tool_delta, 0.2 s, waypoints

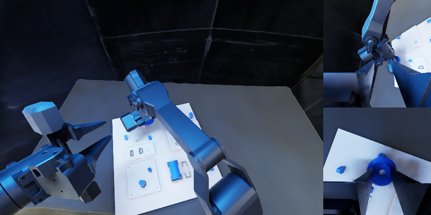R -83 482 290, -20 93 31, 85 0 53, 28. L -133 258 122, 52 39 76, 17 82 -54, 33. Camera 561, -3 82 57, 100 4 0

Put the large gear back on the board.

R496521505498501504472 L500500500500500500502
